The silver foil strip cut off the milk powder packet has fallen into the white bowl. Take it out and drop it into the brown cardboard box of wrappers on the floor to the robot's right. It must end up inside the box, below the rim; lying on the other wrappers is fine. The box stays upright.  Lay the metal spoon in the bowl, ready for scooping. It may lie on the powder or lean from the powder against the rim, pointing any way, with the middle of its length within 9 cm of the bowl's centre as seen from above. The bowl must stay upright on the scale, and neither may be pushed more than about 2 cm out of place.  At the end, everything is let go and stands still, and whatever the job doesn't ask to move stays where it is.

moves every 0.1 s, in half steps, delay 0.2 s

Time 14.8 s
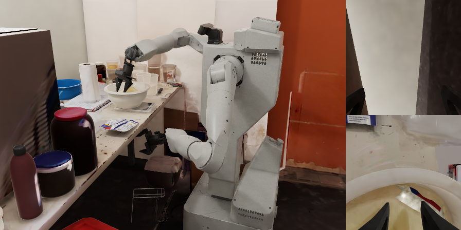C520 R428614659470591472407478530037e511555760 L450684641414536536534593487090e542645525

R500516500
R502516499500502500500
R502514499
R503516497
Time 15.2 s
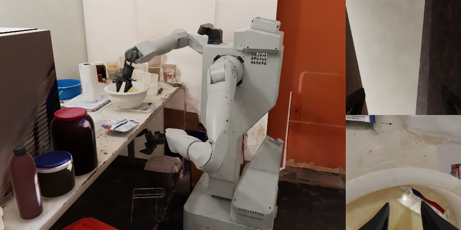C520 R427617659470591472407478530037e510556760 L450684641414536536534593487090e542645525

R500514496
R499510496
R500508494
R497508493
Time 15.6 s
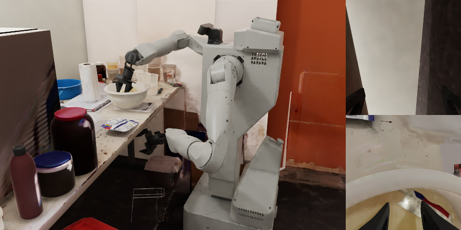C520 R427620659469591472407478531037e510558760 L450684641414536536534593487090e542645525

R497508493
R496506491
R496506491
R494504491
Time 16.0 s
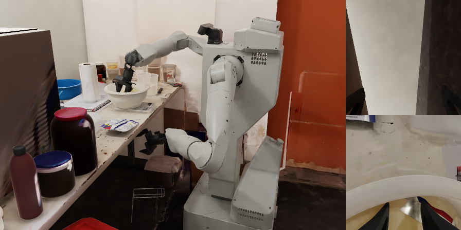C520 R427621658470591472407478530037e509559759 L450684641414536536534593487090e542645525

R496506491
R496504491
R496506491
R500500500
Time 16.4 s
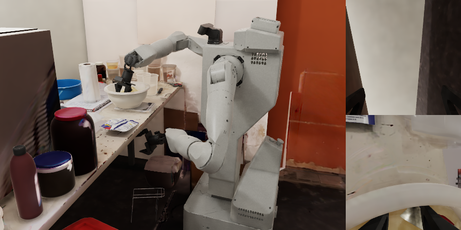C520 R427622656470591472407478530037e508560758 L450684641414536536534593487090e542645525

R500500500
hold
hold
hold
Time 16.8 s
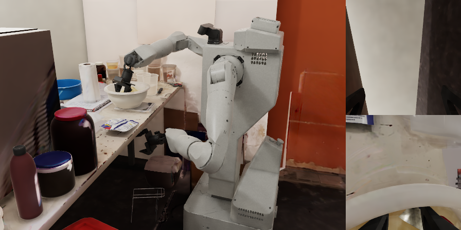C520 R426622656470591472407479531037e508560757 L450684641414536536534593487090e542645525

hold
R499500498
R499500498500500500495
R499500498500500500495
R501500497500500500495
R501500497500500500495
R501500497500500500495
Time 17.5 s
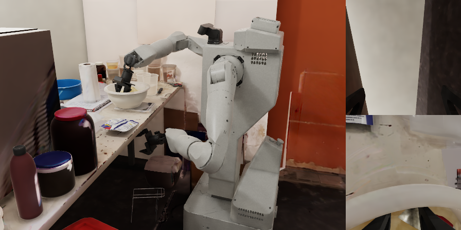C520 R426622656469591472407478531032e508560757 L450684641414536536534593487090e542645525

R501500497500500500495
R501500497500500500495
R500500500500500500495
R500502500500500500508
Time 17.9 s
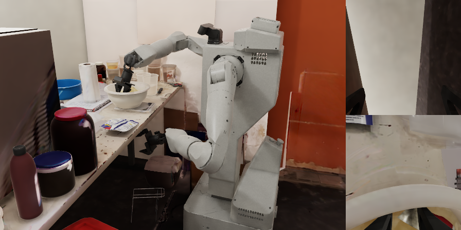C520 R426622656469591472408478531029e508560757 L450684641414536536534593487090e542645525

hold
hold
hold
R500494500
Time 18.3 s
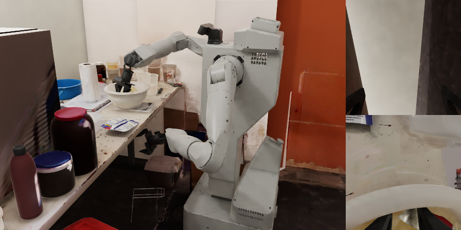C520 R426622656469591472408478531029e508560757 L450684641414536536534593487090e542645525

R501488502
R501474504
R503462507
R503442514
R501430519
R500426526
R500428526
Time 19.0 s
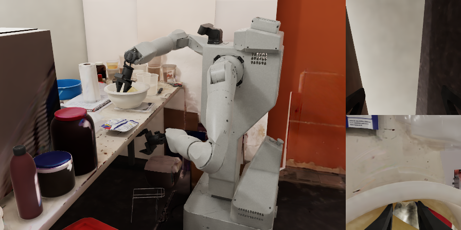C520 R428616656471591471407479530029e509556758 L450684641414536536534593487090e542645525

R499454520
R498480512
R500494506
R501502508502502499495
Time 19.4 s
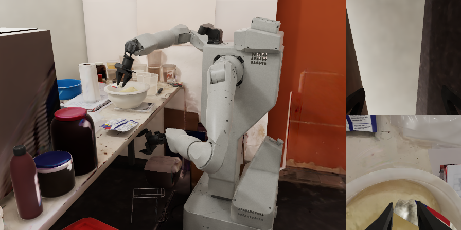C520 R428604659469591472407478530028e512549759 L450684641414536536534593487090e542645525

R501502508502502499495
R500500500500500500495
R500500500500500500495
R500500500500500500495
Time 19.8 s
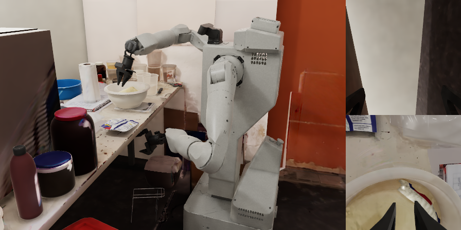C520 R428604659469591472407478531022e512549759 L450684641414536536534593487090e542645525

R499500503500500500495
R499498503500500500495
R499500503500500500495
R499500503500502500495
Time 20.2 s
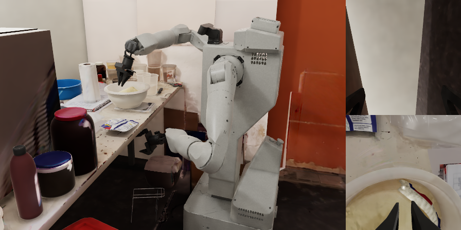C520 R428604659469591472407478530014e512549759 L450684641414536536534593487090e542645525

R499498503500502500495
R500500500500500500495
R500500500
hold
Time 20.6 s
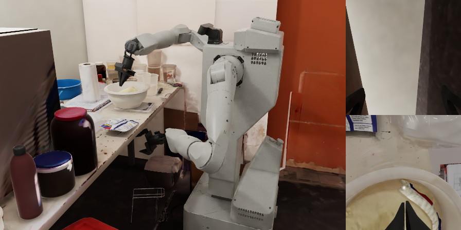C520 R428604659470591472407478531002e512549759 L450684641414536536534593487090e542645525

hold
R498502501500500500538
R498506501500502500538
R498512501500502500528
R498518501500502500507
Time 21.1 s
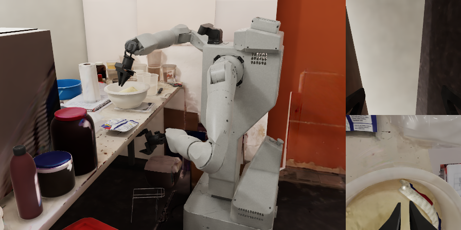C520 R428605659469591472407478531020e512549759 L450684641414536536534593487090e542645525

R500516500
R500516500499502498500e499496496
R502516499499504498500e499494496
R498514501
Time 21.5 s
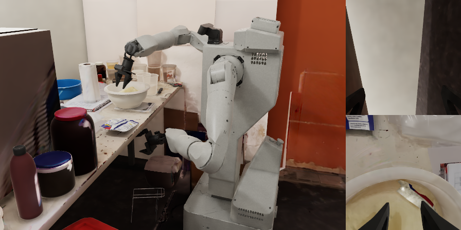C520 R427607659469591472408478532037e511551759 L450684641414536536534593487090e542645525

R499508496
R500512496500502500500
R499512498
R501516497
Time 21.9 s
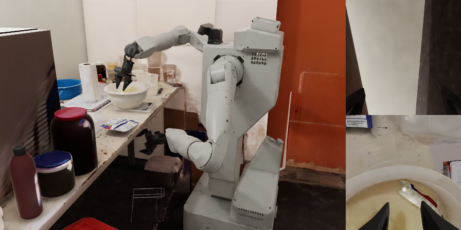C520 R427610660468591473409478534037e511551759 L450684641414536536534593487090e542645525

R501518497501502497500
R501516497
R499516498500502500500
R497516499
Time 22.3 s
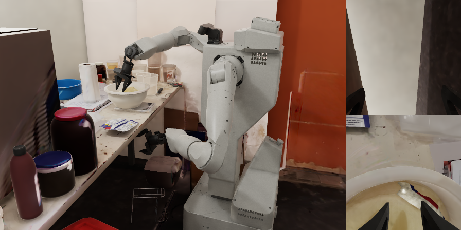C520 R426611660468591473409478535037e511552759 L450684641414536536534593487090e542645525

R500518500499502498500e499500496
R499516498e498498494
R497516499502504499500
R499508496
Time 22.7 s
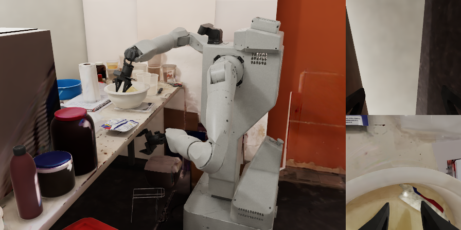C520 R426616660469591474409480537037e510554759 L450684641414536536534593487090e542645525

R499510496
R499512498500502500500
R499514498
R499516496
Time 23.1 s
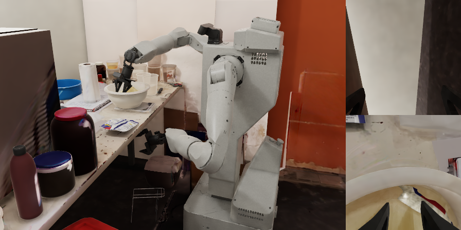C520 R426617660468591475410479538037e510554758 L450684641414536536534593487090e542645525

R499518496499502498500
R499514496
R498510494
R496508495
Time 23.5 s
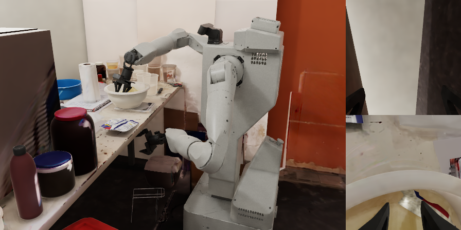C520 R426620659467591475411479539037e509556758 L450684641414536536534593487090e542645525

R495508493
R496508491
R496508491
R496508491
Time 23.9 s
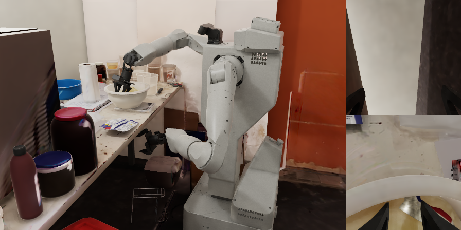C520 R425621658468591475411479540037e509557757 L450684641414536536534593487090e542645525

R496508491
R496506491
R496506491e496494489
R496506489
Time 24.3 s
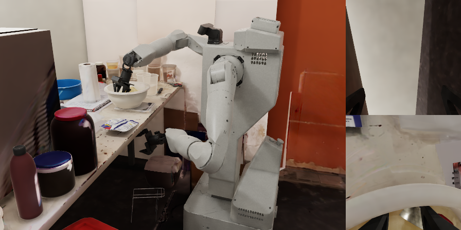C520 R424622657468591475411479540037e508557756 L450684641414536536534593487090e542645525

R500500500
R500500500500500500500
R498498501
hold
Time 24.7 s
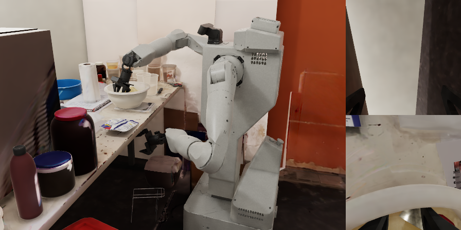C520 R424622657468592476411480540037e507556755 L450684641414536536534593487090e542645525

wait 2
R499502498
R501502497500500500495
R499502498500500500495
R501500497500500500495
R501500497500500500495
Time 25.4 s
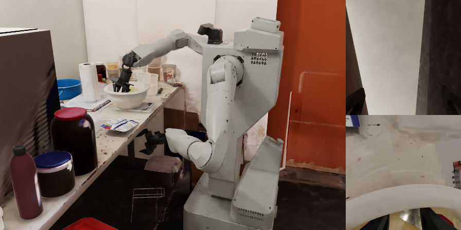C520 R424622657468592476411480541035e507556755 L450684641414536536534593487090e542645525

R501500497500500500495
R500500500500500500495
R500500500500500500495
R500500500500500500495
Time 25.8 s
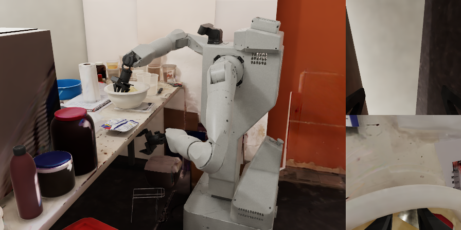C520 R424622657468592476411479541029e507556755 L450684641414536536534593487090e542645525

R500500500500500500508
R500498500
R500496500
R501492502
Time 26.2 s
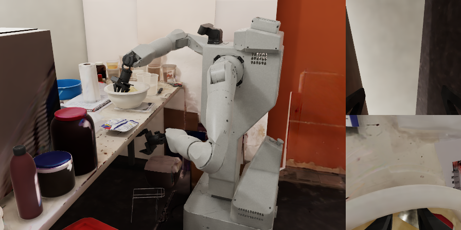C520 R424622657468592476411479541029e507556755 L450684641414536536534593487090e542645525

R503490501
R501488502
R500486504
R498488505
R499488507
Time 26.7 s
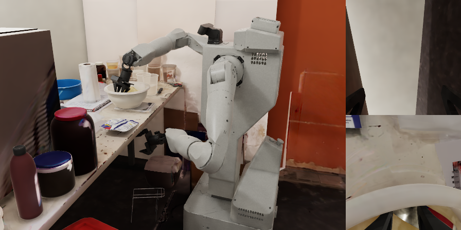C520 R424621657468592476411480541029e508555755 L450684641414536536534593487090e542645525

R499492507
R498494505
R500498504
R498498505
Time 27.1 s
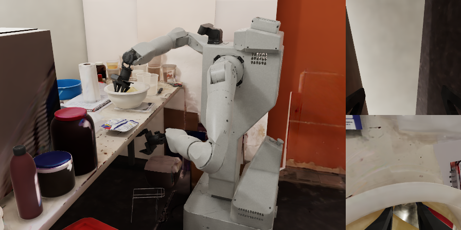C520 R424619657468592476411480541029e508554755 L450684641414536536534593487090e542645525

R498498505
R498498505
R500498504
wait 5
R503488501
R508476503500498500500
R513456506500494500500
R516442507500494500500
R515434511499494503500
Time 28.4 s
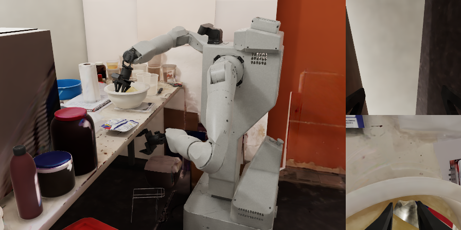C520 R426617658469592476410480540029e509551755 L450684641414536536534593487090e542645525

R520436511498492501500
R532438515498484501500
R542440518496480501500
R553450524494474500500e540482546
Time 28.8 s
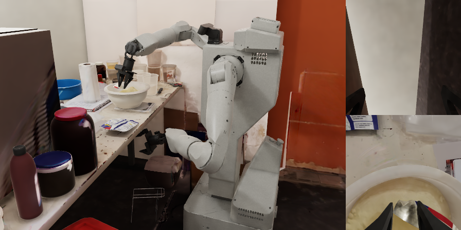C520 R430605659472592473408482534029e514543758 L450684641414536536534593487090e542645525

R557462529493472499500e539502555
R541478522492480497500
R546492523496484495500
R559492519497480497500
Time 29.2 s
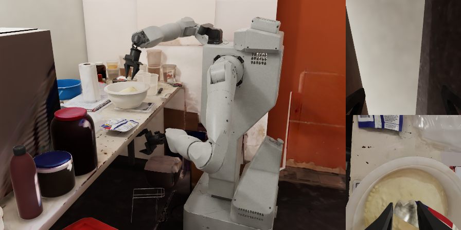C520 R441595663478591464403483517029e521538766 L450684641414536536534593487090e542645525

R575490520497478497500e531528550
R567486527497484499500e532538554
R566496525497488497500
R570512528500490494500
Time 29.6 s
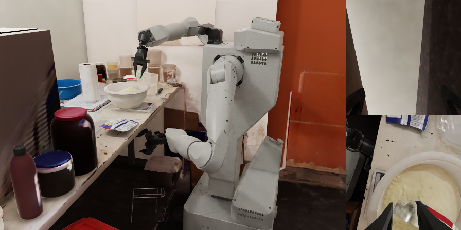C520 R452594666485591461401485504029e527539773 L450684641414536536534593487090e542645525

R546502514499492498500
R545498514501494497500e519524527
R557494518502494499500e525526531
R574500518500494496500
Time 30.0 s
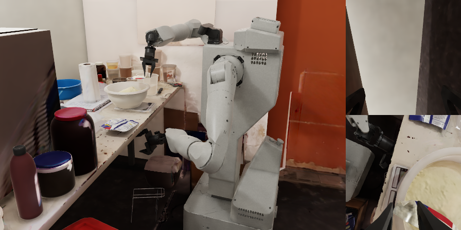C520 R465594670491591459401489497029e533542781 L450684641414536536534593487090e542645525

R546510518
R543502515501498497500
R558502515501496497500
R577502521503494497500
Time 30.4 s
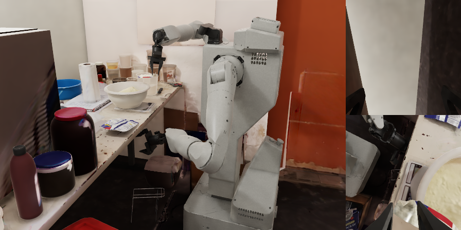C520 R476593674493591460401489493029e539545787 L450684641414536536534593487090e542645525

R547498516
R543504515501498497500e523514521
R554512517502498495500e527518524
R573518520501496493500
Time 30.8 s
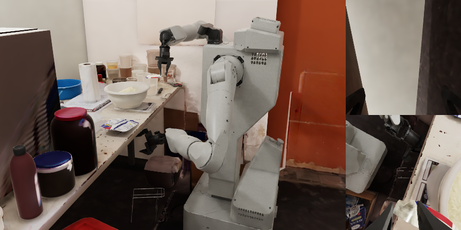C520 R487594677496592461401491490029e546545792 L450684641414536536534593487090e542645525

R543514517
R541520516502498495500
R548532517503498492500
R564540520504498490500
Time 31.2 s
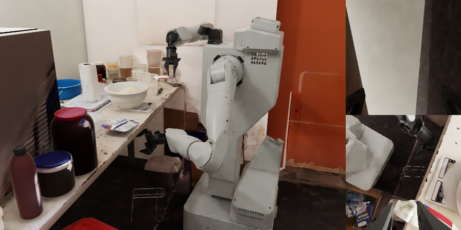C520 R498596680499593462401494488028e551548796 L450684641414536536534593487090e542645525

R540524514501500493500
R534530514501500493500
R539544517503498490500
R551556520503498486500
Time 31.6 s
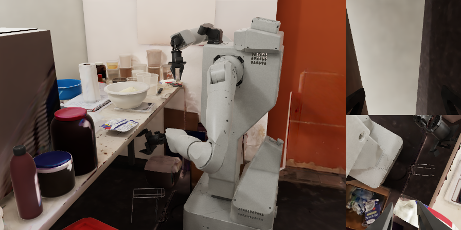C520 R507602683505593464401500487028e555549798 L450684641414536536534593487090e542645525

R533536513501498491500e510538513
R524538512501500493500e504546511
R529554514502500488500
R540568518504500483500
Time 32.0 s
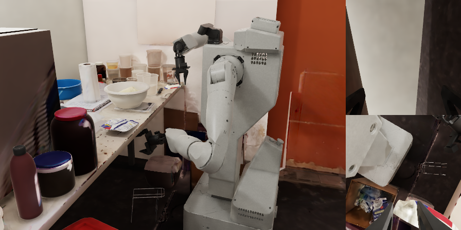C520 R515610687511593466401506486028e558555801 L450684641414536536534593487090e542645525

R525542509502500488500
R518540508501500491500e500550506
R520556511502500488500e501564508
R528576517502500484500
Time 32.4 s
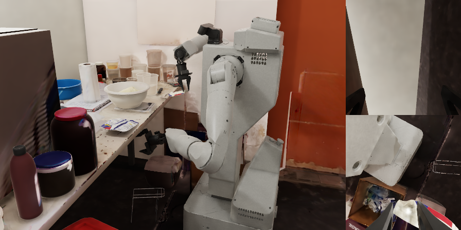C520 R520620689518593468402515486028e559562803 L450684641414536536534593487090e542645525

R525556509501500487500
R520544507500500489500e504550505
R516550509502500488500e504562505
R527576513501502482500
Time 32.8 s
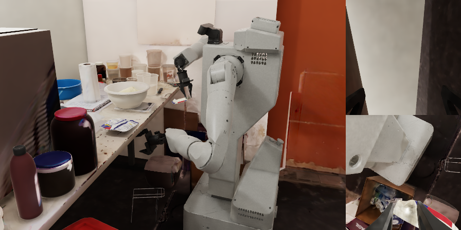C520 R524631692526592470404522486028e560572804 L450684641414536536534593487090e542645525

R521558509500502485500
R515546509500500489500e509554501
R512552513503500490500e511564500
R526578516502502484500e517576500
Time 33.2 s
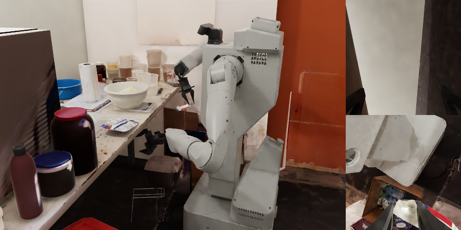C520 R529642694534589471406532487028e560580805 L450684641414536536534593487090e542645525

R525562509500502485500
R518550508501502487500
R515554511502500488500
R519570514503500486500e519570494
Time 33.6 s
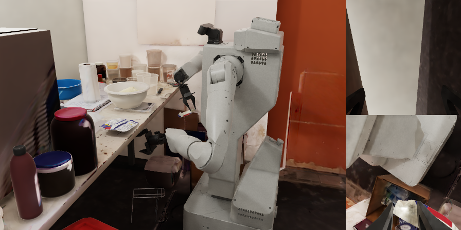C520 R532653696540587472408538487028e563591805 L450684641414536536534593487090e542645525

R518548508502500488500e521572494
R520554507502502488500e525572492
R527572513502502484500e525566492
R530580516503502481500
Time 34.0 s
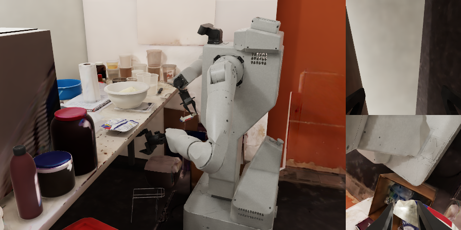C520 R534661698545585474411543487028e564598804 L450684641414536536534593487090e542645525

R518550508502502488500
R516546507500500489500e516542491
R513554510502500488500e519550488
R525578514502502484500
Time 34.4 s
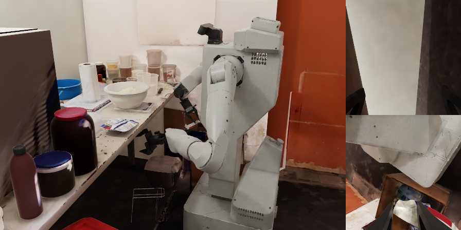C520 R539674701554581475416553489028e569608803 L450684641414536536534593487090e542645525

R528558506501502487500
R521546509502500488500
R514550514504500490500e517538489
R521568520506502487500e524548486
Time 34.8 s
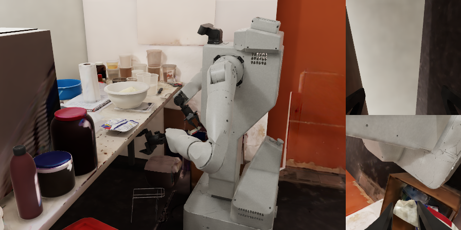C520 R543685704560576476420560490028e572615801 L450684641414536536534593487090e542645525

R527552508502502488500
R533550513503504486500
R527550519506504487500
R525562529509506485500
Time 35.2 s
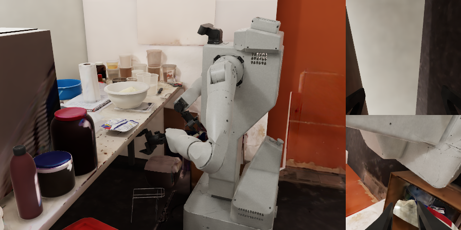C520 R547695707565572478425566493028e575622799 L450684641414536536534593487090e542645525

R520544518506504489500e522532489
R526542517506504489500e528534489
R534548521506506487500
R545560531510508481500
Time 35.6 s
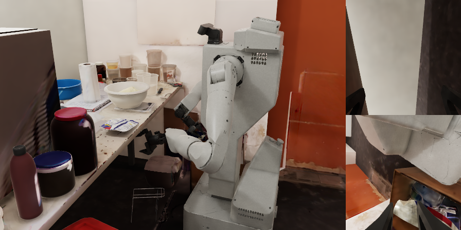C520 R551704711570568479430571498028e578625798 L450684641414536536534593487090e542645525

R527542524508504488500
R526536526509506490500
R532540530510508487500e532520494
R538550541514510486500e536522494
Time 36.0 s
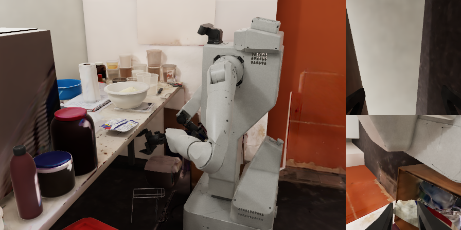C520 R557713716575563480436577504028e581629797 L450684641414536536534593487090e542645525

R536538526508506488500
R541532527510508487500
R536534535513510488500
R538542547516512487500
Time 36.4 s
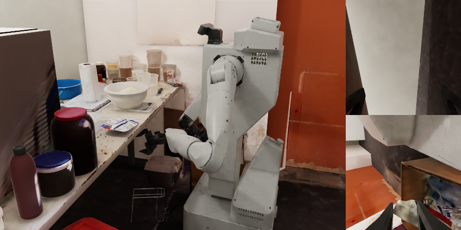C520 R563720722579559481443581512028e586631797 L450684641414536536534593487090e542645525

R529530536511508489500
R537528533511508489500e528512495
R539530538514510488500e533512495
R546536544517512484500
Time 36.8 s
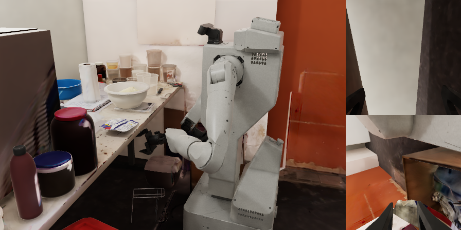C520 R569727730582554480451584523028e590632797 L450684641414536536534593487090e542645525

R540528536513508488500
R528520526510506492500
R522516522509506494500
R520518524509506494500
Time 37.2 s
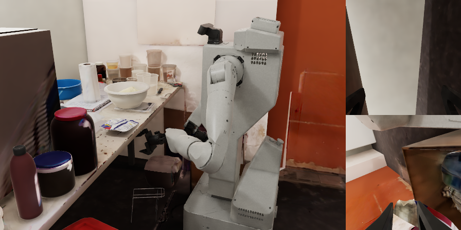C520 R577732737585549480459585534028e594633796 L450684641414536536534593487090e542645525

R519516520508506493500
R519514516506504493500
R515512511505504496500e516508496
R511508511503504497500e516508496
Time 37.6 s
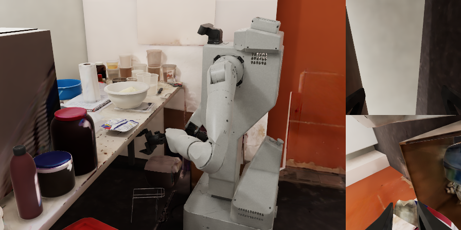C520 R579735741586547480463584540028e596633796 L450684641414536536534593487090e542645525

R515510511505504496500
R516510513505502496500
R513508510505502496500
R509506507
